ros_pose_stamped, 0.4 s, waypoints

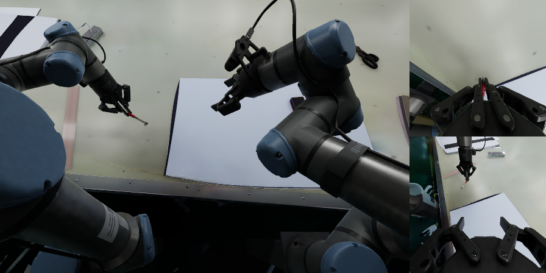R 428 -38 274, 25 56 -79, 91 -41 0, 88. L 481 299 101, -20 -28 -94, 82 -58 0, 9. Camera 74 2 748, 43 0 -90, 1 -100 0
right_pose: {position: {x: 0.4283, y: -0.0379, z: 0.2739}, orientation: {x: -0.794, y: -0.515, z: -0.270, w: 0.175}}
right_gripper: {position: 0.0876}
left_pose: {position: {x: 0.4808, y: 0.2986, z: 0.1009}, orientation: {x: 0.875, y: 0.452, z: -0.155, w: 0.079}}
left_gripper: {position: 0.0094}

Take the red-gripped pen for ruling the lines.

right_pose: {position: {x: 0.4330, y: -0.0114, z: 0.2627}, orientation: {x: -0.771, y: -0.546, z: -0.267, w: 0.190}}
left_pose: {position: {x: 0.4773, y: 0.2911, z: 0.1068}, orientation: {x: 0.852, y: 0.490, z: -0.159, w: 0.091}}
left_gripper: {position: 0.0003}
